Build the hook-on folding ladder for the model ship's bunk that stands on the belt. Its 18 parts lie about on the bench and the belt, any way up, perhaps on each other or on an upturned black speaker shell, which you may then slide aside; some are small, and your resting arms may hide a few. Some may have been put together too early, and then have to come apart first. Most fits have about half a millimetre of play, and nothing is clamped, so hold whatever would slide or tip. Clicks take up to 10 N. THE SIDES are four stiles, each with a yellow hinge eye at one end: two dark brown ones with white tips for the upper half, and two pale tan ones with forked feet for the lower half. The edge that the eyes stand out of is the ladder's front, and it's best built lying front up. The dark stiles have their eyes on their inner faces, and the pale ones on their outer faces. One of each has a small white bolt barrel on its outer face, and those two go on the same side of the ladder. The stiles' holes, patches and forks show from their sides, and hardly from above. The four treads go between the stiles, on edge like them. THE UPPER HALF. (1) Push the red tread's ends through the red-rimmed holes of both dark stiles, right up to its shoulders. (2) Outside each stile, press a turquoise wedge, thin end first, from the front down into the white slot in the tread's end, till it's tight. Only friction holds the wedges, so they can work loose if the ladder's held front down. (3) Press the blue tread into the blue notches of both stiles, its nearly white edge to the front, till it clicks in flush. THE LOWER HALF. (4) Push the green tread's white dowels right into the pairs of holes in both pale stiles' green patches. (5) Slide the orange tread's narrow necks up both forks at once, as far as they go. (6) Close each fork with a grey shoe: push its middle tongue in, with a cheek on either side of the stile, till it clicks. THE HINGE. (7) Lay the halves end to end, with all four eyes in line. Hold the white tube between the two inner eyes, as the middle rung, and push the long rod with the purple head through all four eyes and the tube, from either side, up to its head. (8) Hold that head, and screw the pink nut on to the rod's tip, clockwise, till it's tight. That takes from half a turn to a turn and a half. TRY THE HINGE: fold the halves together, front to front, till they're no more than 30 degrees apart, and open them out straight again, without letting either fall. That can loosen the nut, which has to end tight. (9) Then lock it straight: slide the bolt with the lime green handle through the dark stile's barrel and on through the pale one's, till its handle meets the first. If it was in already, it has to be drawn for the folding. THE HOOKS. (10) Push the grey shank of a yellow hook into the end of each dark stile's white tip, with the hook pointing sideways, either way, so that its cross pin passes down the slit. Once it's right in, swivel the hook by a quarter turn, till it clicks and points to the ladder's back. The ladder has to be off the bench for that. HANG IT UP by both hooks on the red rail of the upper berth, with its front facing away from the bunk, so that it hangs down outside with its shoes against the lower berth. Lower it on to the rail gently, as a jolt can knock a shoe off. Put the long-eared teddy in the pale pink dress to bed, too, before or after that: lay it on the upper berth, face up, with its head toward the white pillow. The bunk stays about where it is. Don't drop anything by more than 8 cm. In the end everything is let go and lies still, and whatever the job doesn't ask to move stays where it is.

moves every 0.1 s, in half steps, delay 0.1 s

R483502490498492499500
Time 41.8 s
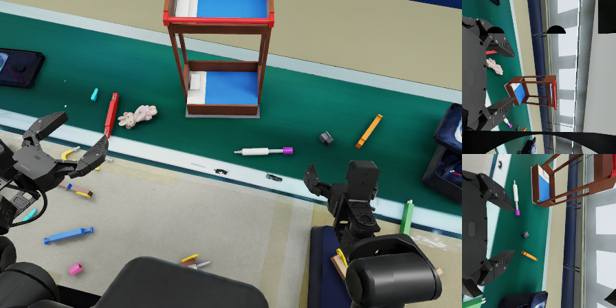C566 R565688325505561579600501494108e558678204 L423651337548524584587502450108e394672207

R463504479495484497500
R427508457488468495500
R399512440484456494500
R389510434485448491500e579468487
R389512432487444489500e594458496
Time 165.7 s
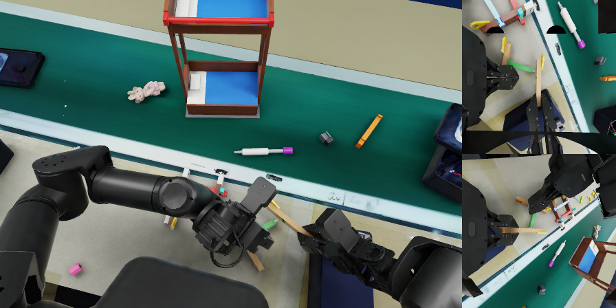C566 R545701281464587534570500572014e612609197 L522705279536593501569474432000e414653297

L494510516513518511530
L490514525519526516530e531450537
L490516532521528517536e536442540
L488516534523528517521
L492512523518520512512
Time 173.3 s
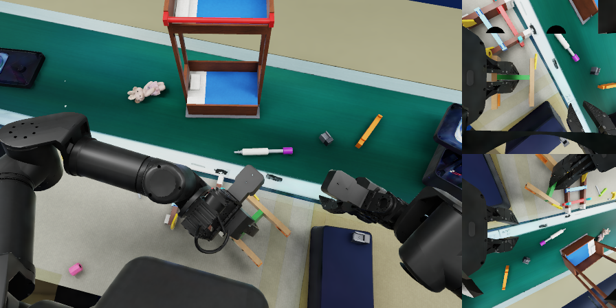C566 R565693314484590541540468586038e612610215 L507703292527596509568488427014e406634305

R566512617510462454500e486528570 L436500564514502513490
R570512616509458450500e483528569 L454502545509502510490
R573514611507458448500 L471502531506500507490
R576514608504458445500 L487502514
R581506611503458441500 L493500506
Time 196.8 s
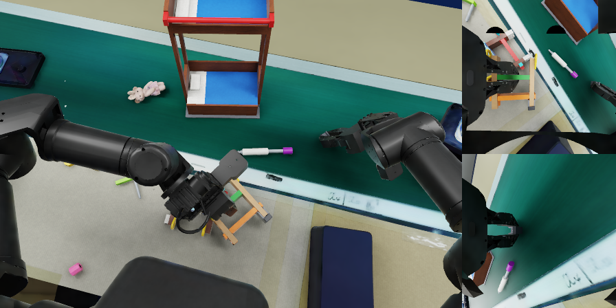C566 R571716358472586543416500445022e591618259 L497703302520597516566499425014e400623306

R502502499500500500479
R501502498500500500479
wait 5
R502486499
R500472500
R498436499
R493410498
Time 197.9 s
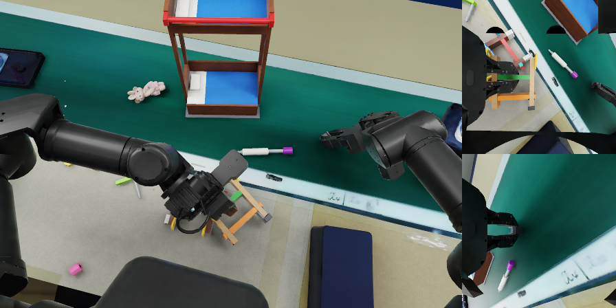C566 R572711356473587541416500445022e594615257 L497703302520597516566499425014e400623306

R479394477
R464394450502496501490
R454402427502494501490
R447410419503494503490
R441434404503492503490
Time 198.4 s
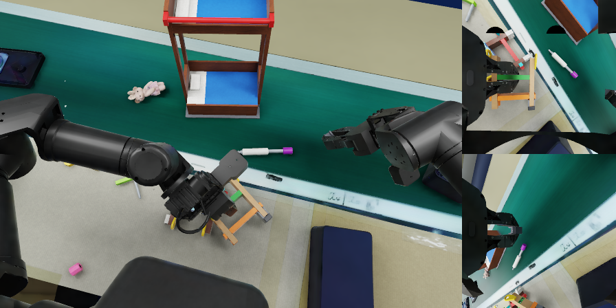C566 R563689341471587541418500443022e603606245 L497703302520597516566499425014e400623306

R440454398502492501490
R437476388501492502490
R435486387502492501490
R435492381502492501490
R433494379501492502490
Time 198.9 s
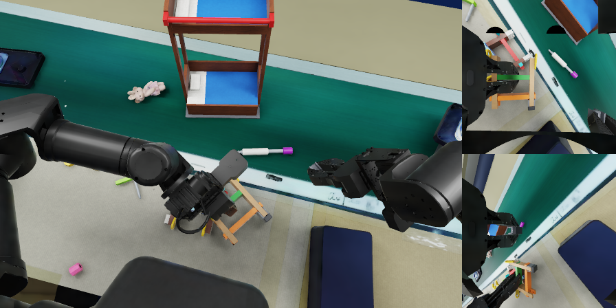C566 R548683313469586541421501438022e610604227 L497703302520597516566499425014e400623306

R433490379501492502490
R433486381501492502490
R432502392501492502490
R430516401502494501490
R424550408
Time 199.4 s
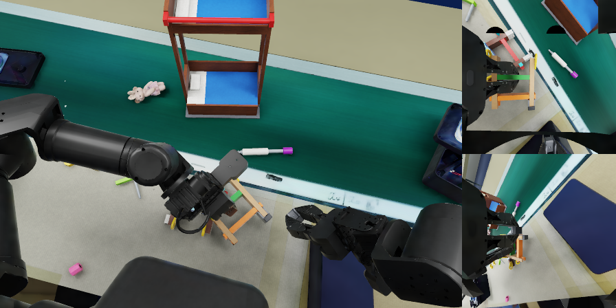C566 R532684285467585541425502434022e612607216 L497703302520597516566499425014e400623306

R420574416
R421582422495496503490
R422580425495496503490e487566545
R431560452e483566552
R436542469495498503490
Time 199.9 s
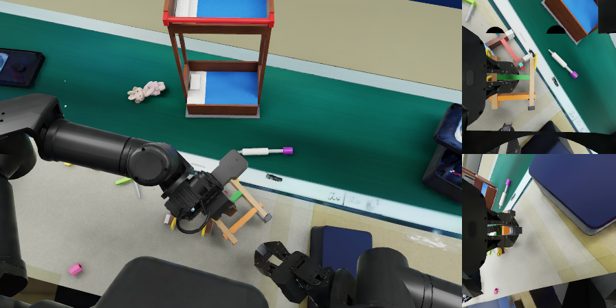C566 R514702269466585540425501434022e611616222 L497703302520597516566499425014e400623306

R452520507
R462508522
R473500524
R482496519
R491496513
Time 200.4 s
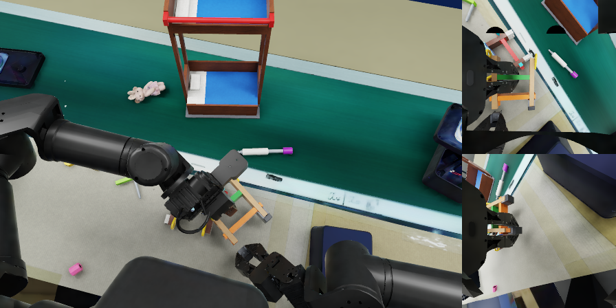C566 R506705271465585539426500433022e607623233 L497703302520597516566499425014e400623306

R496496507
R497496503
R497496503
R497498503
R497498503
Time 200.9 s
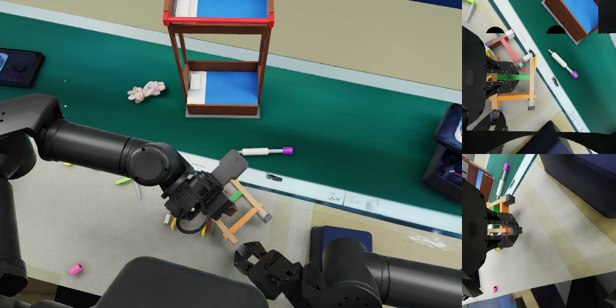C566 R505704272465585539426500433022e606623234 L497703302520597516566499425014e400623306

R499498502
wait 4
R497500503501500502490
R493502504502500506490
R494502508
R498502507
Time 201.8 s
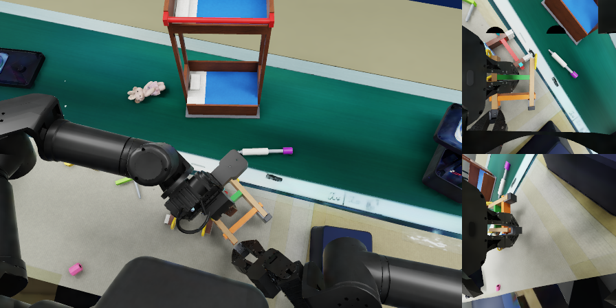C566 R504704273463584540426499433022e606623234 L497703302520597516566499425014e400623306

R494500508
R492500508
R492500510
R492500510
R489498513
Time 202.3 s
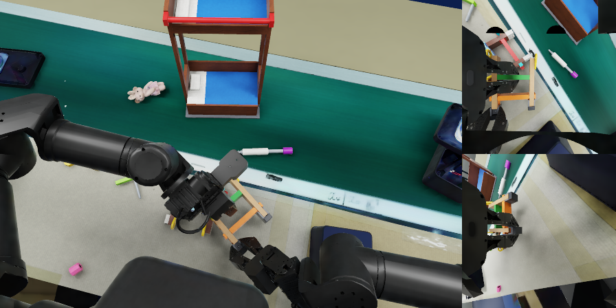C566 R503704275463584540425499433022e605624237 L497703302520597516566499425014e400623306

R484498517
R484498517
R489500513
R492496510 L505498495
R496494509 L506498490
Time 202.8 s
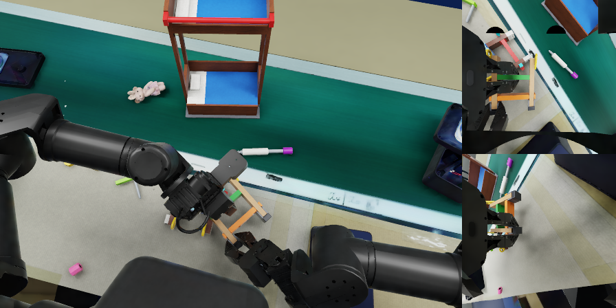C566 R500704278463584540425499433022e603625241 L497704302520597516567499425014e400623306

R498494509 L505498488
R497494511504500501490 L507500486498502499490
R497494511 L507500486
R498496509 L507500488
R499498504 L504500493
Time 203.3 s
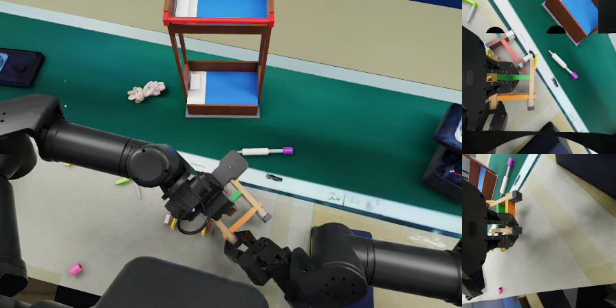C566 R500704279463584539426499433022e602625242 L497703302520597517567500426014e400623306

R500500500500500500490 L501500498498500501490
R500500500 L500498500
R500500500 L501498504
hold
hold
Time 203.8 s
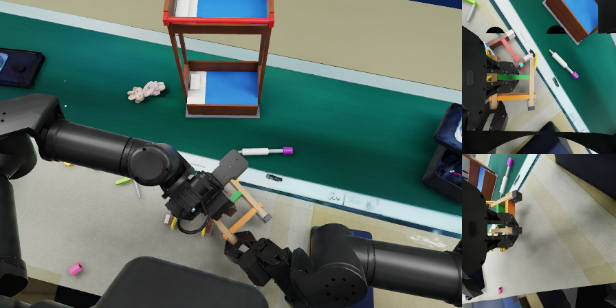C566 R500704278463584539426498433022e602625241 L497704302519597516567499426014e400623307

hold
hold
hold
hold
R500502500500500500514
R500500500500500500513
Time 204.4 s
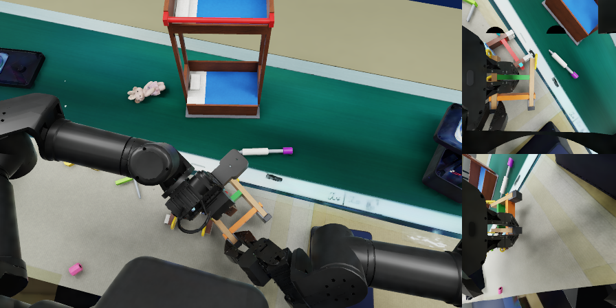C566 R500704278463584540426499433022e602625241 L497703302519597516567499426014e400623307

R500500500500500500511
hold
R507486494
R513470486
R540456485496506501500
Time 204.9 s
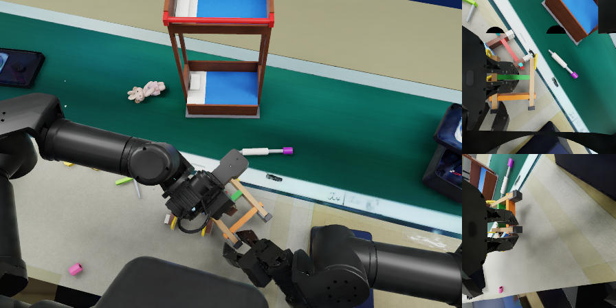C566 R501701277463584539426498433034e605622237 L497703302520597516567499425014e400623306

R561448488493512504500
R596468512486526508500 L485492481500512500490
R622490532478538512500 L469482463501526502490
R630500552474552513500 L448482437499540502490
R620500561473558514500 L438484421498550501490
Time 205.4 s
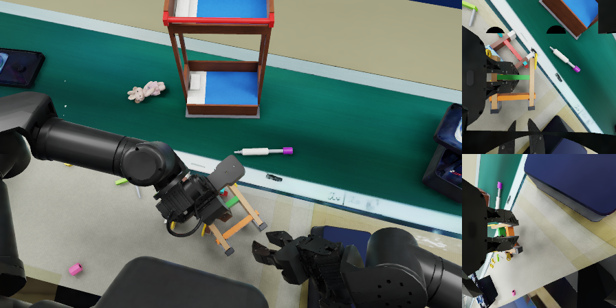C566 R524696280464587534412481457034e612613220 L492701294522597512553499415014e396621305

R600500573467562517500 L431492411498552501490
R586500583465566517500 L430498409498550499490
R575500594465568516500 L432500408498550499490e454514473
R564500595465570516500 L432500408498552499490e460520473
R556500595466570513500 L440522423497552497490
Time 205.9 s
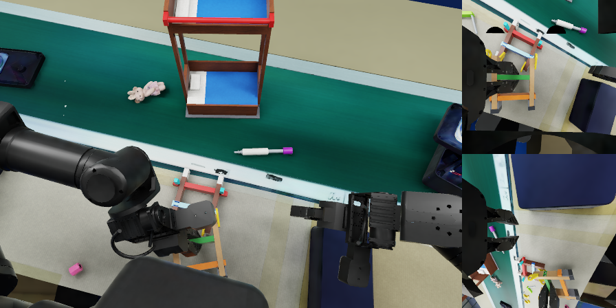C566 R544696297468591526408463516034e612612219 L476700274525597500512497401014e385620300

R549500592466570513500e487524551 L445542442497548497490
R537500594466570511510e482528557 L461552471498534499490
R529502594466572511510 L477554492498522499490
R511504596468570511512 L490542503498508499490
R501506597469568508507 L494528500
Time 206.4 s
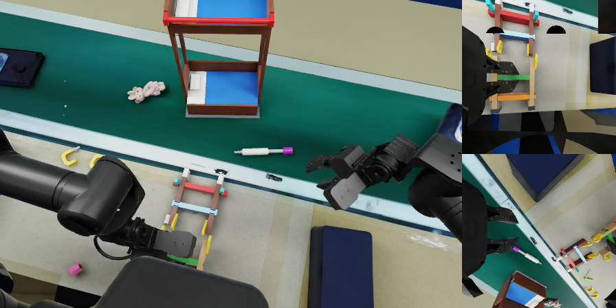C566 R556697324473595515451473583044e606617236 L467712267526596491479497402014e377626293

R466514598470562506500 L498514499
R440522601474558505500 L498506499
R430534581481542505500 L497502497
R440544563486532504500 L499502496
R467530532492518502500
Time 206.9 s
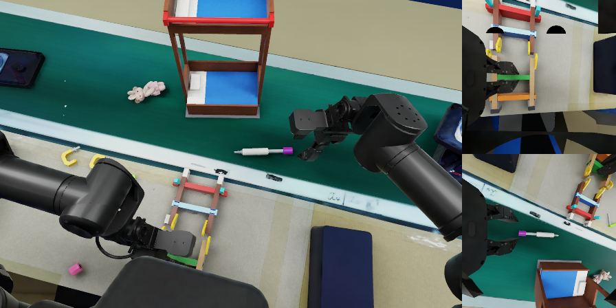C566 R546705345475597507496491600047e593622256 L467713267526596491480496402014e376627292

R483510507
hold
hold
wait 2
L502502501500496500490
L505504503500494500490
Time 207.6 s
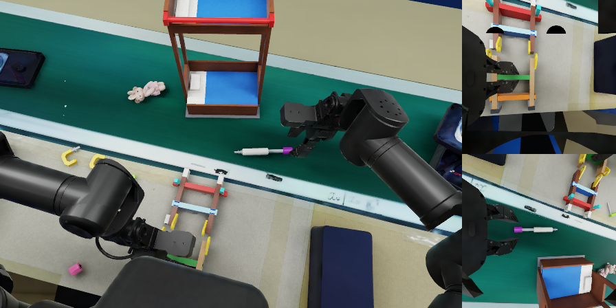C566 R544706346475597507497492600047e589624260 L466714267526596491481496402014e377627292

L507504504500492500490
L510504506500492500490
L508502508
L506500513
L506498515
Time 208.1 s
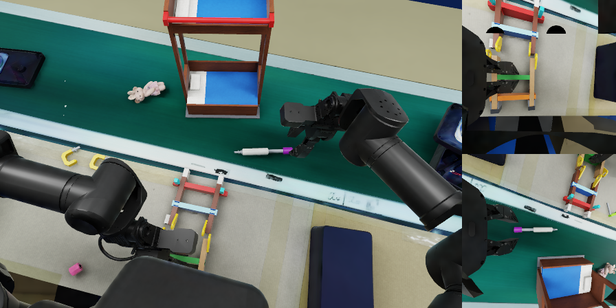C566 R544706346475596507497493600047e589624260 L468715268526596491486495401014e377628292

L507498517
L501498512
L498498509
L496498509502504499490
L497498511502510499490
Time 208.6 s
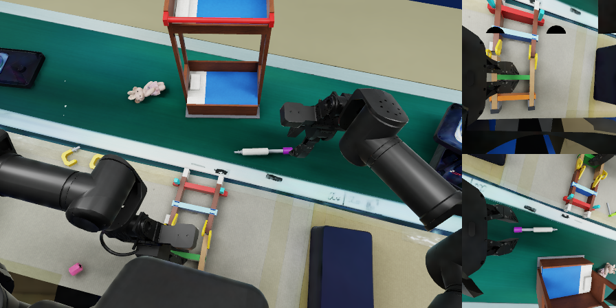C566 R544706346475596507497493600047e589624260 L468715270526596492485496401014e377627293

L497498511500510500490e500482506
L496498509500508500490e502482506
L498504509
L500508506
L501506502
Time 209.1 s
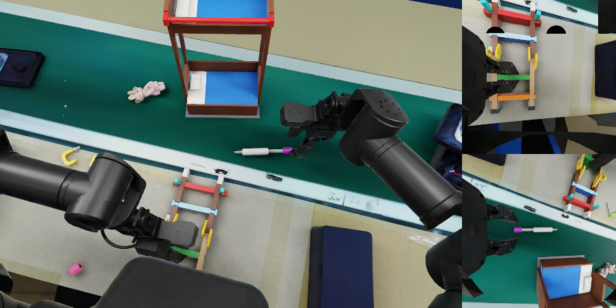C566 R544706346475596507497493600047e589624260 L467715272526596490479496402014e377625293

hold
hold
hold
L500500500500500500514
L500500500500500500513
L500500500500500500511
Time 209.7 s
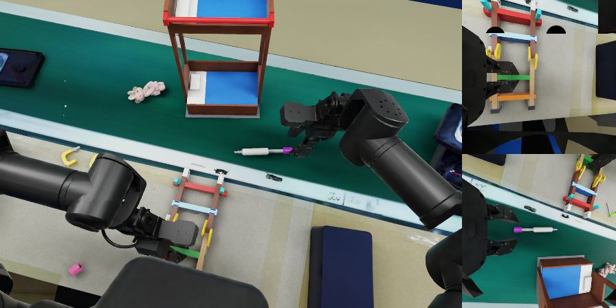C566 R544706346475596507497493600047e589624260 L467716272526596490479495402021e377625293

hold
hold
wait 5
L498484501
L498468501
L507442519503498497500
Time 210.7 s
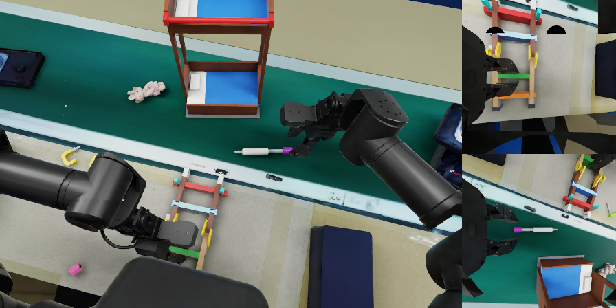C566 R544706346475596507497493600047e589624260 L467713271526596489479494402025e377624293

L513424532503498495500
L539430568505494488500
L558444594506492482500
L568460608505490480500
L570470608503488481500
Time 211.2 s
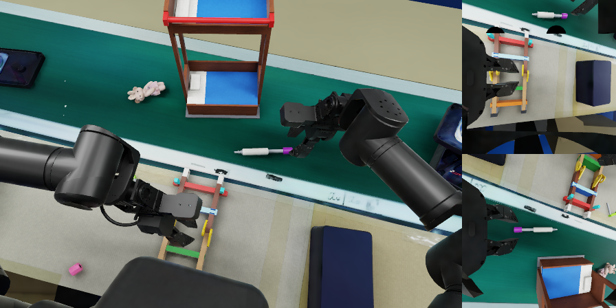C566 R544706346475596507497493600047e589624260 L478698288537593492483498401025e377619294

L572482609501488479513
L573492611501488479513e524532512
L570500608499488480518e531542515
L575500604496488478512
L572504609499488480507
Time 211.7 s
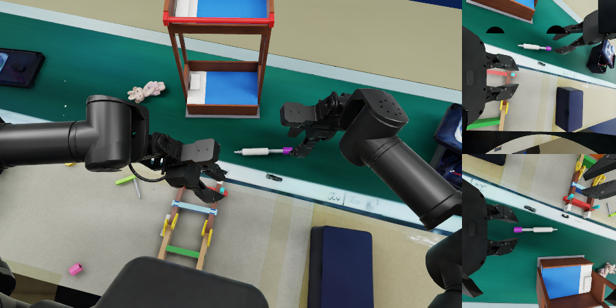C566 R544706346475596507497493600047e589624260 L497695316554584497493501400044e384624298

L570510610499490480500
L569522606497490480500
L568532606497488480500e563558512
L554544585498490484500e557560504
L540550564496492486500
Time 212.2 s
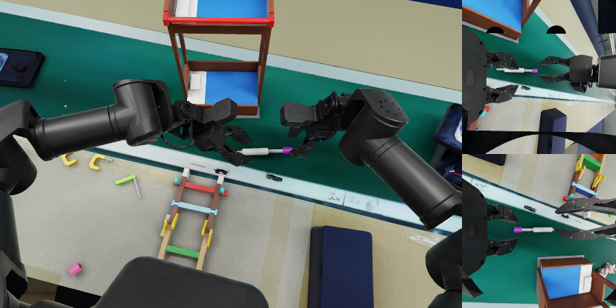C566 R544706346475596507497493600047e589624260 L515701341569573501501501400046e396633302

L519532534496496493500
L501512512
hold
hold
hold
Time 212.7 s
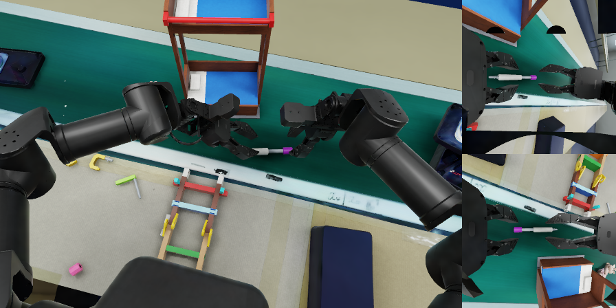C566 R544706346475596507497493600047e589624260 L517705346571571501503499400046e401638302

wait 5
R500506500 L502504499
R500512500498500499500 L502510501
R498526501 L504524501
R496538501496498499500 L508536498
R499544498 L507544496
R499544498496500499500 L506542498
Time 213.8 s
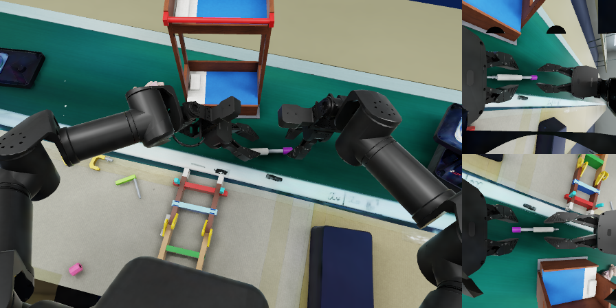C566 R543712346474597504497495600047e586626262 L519710346571570501503499400046e403640302

R499534498 L504532499
R500522500498498499500 L504522499
R502510501499498498460 L502512499501500502460
R504504499499500498460 L499506498501500502460
R502502499499500498463 L499504498501500502463
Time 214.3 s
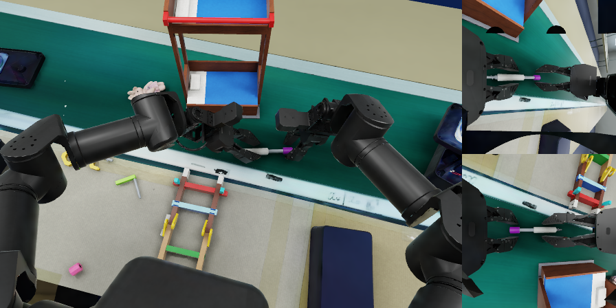C566 R543717346475597502498497600020e584628263 L520715346571570501503499400018e405642301

R502502499500500500482 L500502500500500500482
R502502499500498500481 L500502500500500500482
R504502499499498498481 L500502500501500502482
R508500500
R515500500 L500500500
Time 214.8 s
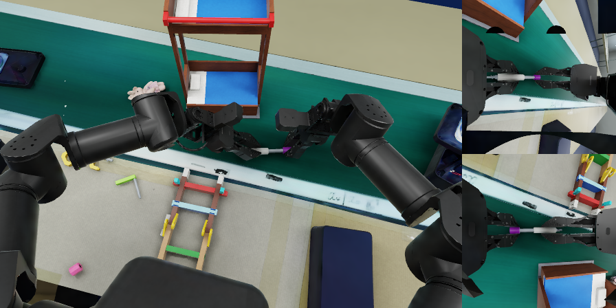C566 R543717346475597502497497600020e584628263 L520715346571571502503499400018e405642301

R523500500
R529498501
R546498500
R554498502
R563498502
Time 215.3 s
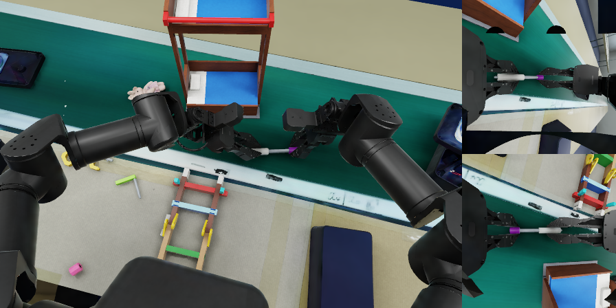C566 R550717346475597502496497600020e585628262 L520715346570571502503499400018e405642301

R565498503
R567498503
R567498503
R563498502
R558498501
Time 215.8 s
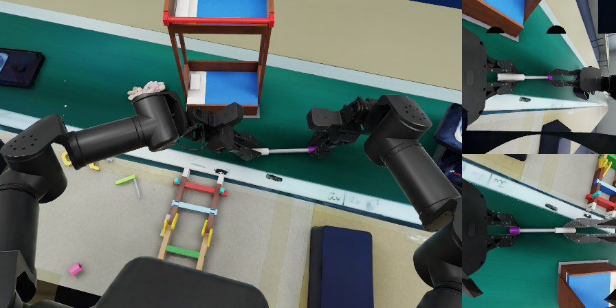C566 R565717347475597502496497600020e586628261 L520715346570571502503499400018e405642301

R542498501
R528498503
R511498501
R504498501
hold
